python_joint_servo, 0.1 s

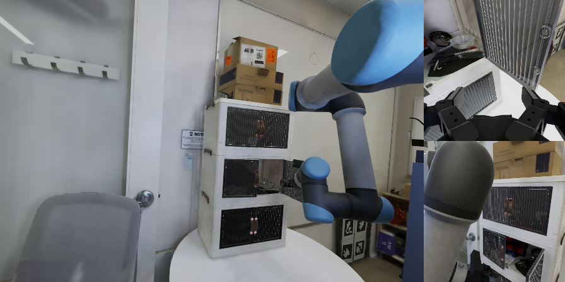R joints -213 -3 115 -262 -92 8, 524 -186 406, 71 -49 -50, -62 -78 -11, 80. Camera -68 461 628, 94 -35 -3, -35 -94 6
arm.servo_j([-3.711, -0.058, 2.008, -4.575, -1.602, 0.143])
arm.gripper.move(0.080)

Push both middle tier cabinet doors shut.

arm.servo_j([-3.803, -0.156, 2.098, -4.688, -1.485, -0.025])
